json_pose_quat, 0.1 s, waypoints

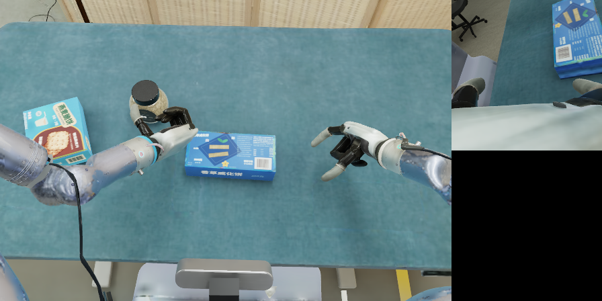R 366 -192 146, -29 80 -52, 91 5 -42, 97, tips 2 77 131, -8 162 133, -17 81 89, -32 82 77, -48 77 69. L 454 159 170, 75 55 -36, 23 -73 -64, 89, tips 15 75 134, 27 154 141, 39 79 103, 47 79 80, 66 76 77. Camera 5 -3 872, 46 1 -89, 4 -100 0
{"right": {"position": [0.366, -0.192, 0.146], "rotation": [0.459, -0.667, -0.561, -0.170], "gripper": 0.097, "thumb": [0.002, 0.077, 0.131], "index": [-0.008, 0.162, 0.133], "middle": [-0.017, 0.081, 0.089], "ring": [-0.032, 0.082, 0.077], "little": [-0.048, 0.077, 0.069]}, "left": {"position": [0.454, 0.159, 0.170], "rotation": [0.364, -0.822, 0.053, -0.435], "gripper": 0.089, "thumb": [0.015, 0.075, 0.134], "index": [0.027, 0.154, 0.141], "middle": [0.039, 0.079, 0.103], "ring": [0.047, 0.079, 0.080], "little": [0.066, 0.076, 0.077]}}

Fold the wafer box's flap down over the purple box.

{"done": true}
